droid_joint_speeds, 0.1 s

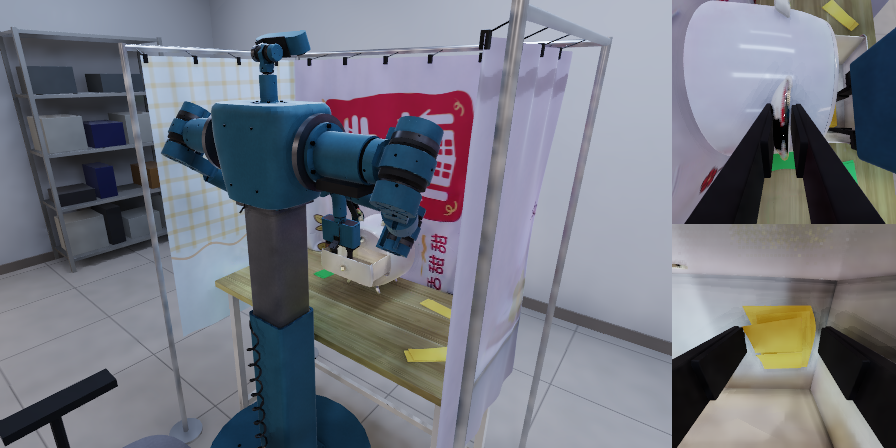R joints 148 -113 3 73 52 -96 93, 346 47 130, 9 0 -100, 0 100 0, 60. L joints 34 94 -49 -87 -58 100 25, 462 73 266, 0 -53 -85, -100 -1 1, 12. Camera -692 -782 750, 72 60 -34, 64 -77 0

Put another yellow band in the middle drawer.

[0.06, 0.17, 0.36, 0.55, -0.04, -0.17, 0.39, 0.18, 0.00, 0.00, 0.00, 0.00, 0.00, 0.00, 0.00, 0.90]
